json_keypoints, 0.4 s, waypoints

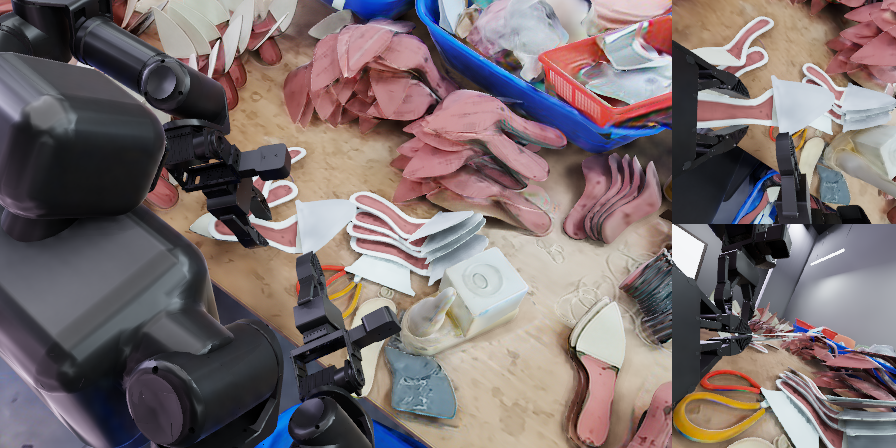R 307 -71 97, 63 78 -6, 30 -32 -90, 2. L 297 28 105, 21 -27 -94, -79 -61 0, 48. Camera -70 -452 1038, 41 35 -84, 64 -77 0
{"right": {"points": [231.7, -163.9, 104.4, 303.6, -67.3, 106.4, 310.1, -74.2, 87.0]}, "left": {"points": [272.2, 60.0, 217.8, 270.0, 6.8, 105.0, 324.0, 48.6, 104.9]}}

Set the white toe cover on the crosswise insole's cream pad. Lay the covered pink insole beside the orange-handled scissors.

{"right": {"points": [234.4, -166.1, 95.7, 306.5, -69.6, 96.5, 312.5, -76.0, 78.5]}, "left": {"points": [272.5, 60.0, 218.0, 277.8, 12.3, 105.1, 317.5, 43.2, 105.1]}}
